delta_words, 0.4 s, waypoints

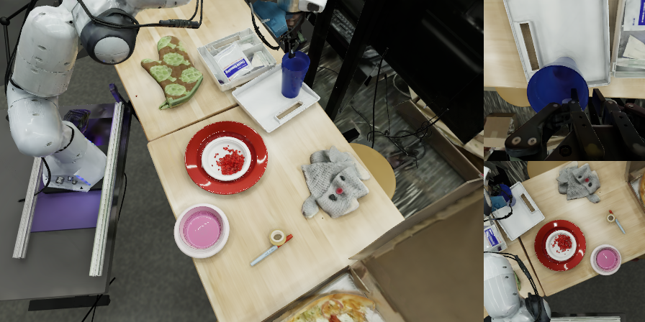R 145 756 773, 5 100 -7, -45 8 89, 27. Camera 915, -1 89 45, 100 1 0

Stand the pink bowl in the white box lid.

R left 36 up 41 near 60 tipnear 1 cw 3 tipleft 1 open 5
